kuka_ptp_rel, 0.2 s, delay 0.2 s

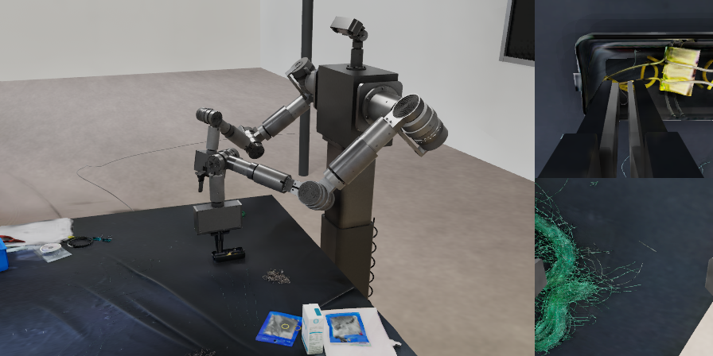R joints 140 -77 -110 -85 30 118 1, 496 -264 90, 17 7 -98, 38 -93 0, 80. L joints -134 -100 142 -64 -29 99 39, 557 144 47, 0 0 -100, -100 0 0, 4. Camera 946 1677 872, -32 -88 -34, -94 34 0

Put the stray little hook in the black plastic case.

L: PTP_REL {A1 0.20, A2 -0.18, A3 0.23, A4 1.33, A5 0.21, A6 -1.19, A7 0.31}
L: GRIP(1.2)
